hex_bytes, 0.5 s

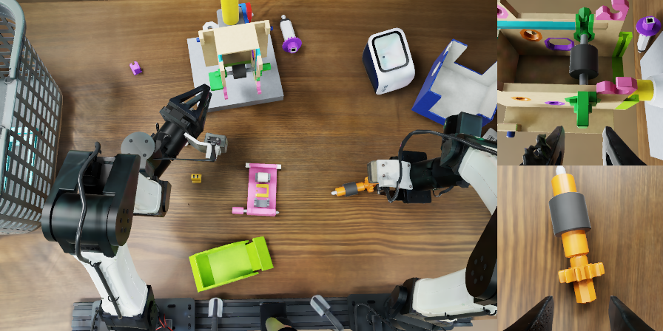R 286 866 223, -46 88 9, -3 -12 99, 39. L -90 754 376, 57 -4 82, 2 100 3, 26. Camera 903, 0 96 29, 100 0 0

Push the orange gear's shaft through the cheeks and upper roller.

7FF7FE80480A80180E9E4800800800800800800BDE
